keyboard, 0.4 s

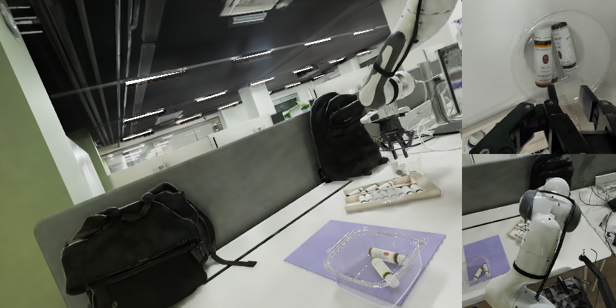R 615 308 918, 1 100 -1, 63 -1 -78, 32. Camera 411, -2 6 100, 93 37 0

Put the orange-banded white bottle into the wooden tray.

> d8 f18 w15 i6 q1 j5 x1
